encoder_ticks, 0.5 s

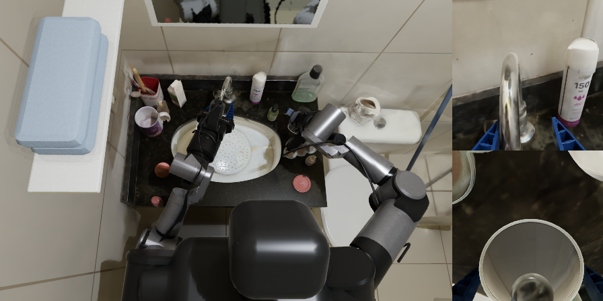R joints -60 -58 55 -93 127 -69 -9, 523 -233 29, 43 -2 -90, 46 86 20, 88. L joints -17 8 -17 -115 -178 -43 -99, 536 49 144, 92 -32 -22, -33 -94 0, 44. Camera 62 58 1097, 31 -1 -95, 0 -100 2
1369,1386,2669,995,3492,1262,1943,88,1854,2142,1860,741,21,1556,925,44

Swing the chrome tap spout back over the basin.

1360,1381,2683,997,3487,1272,1948,87,1835,2145,1814,755,17,1560,907,44
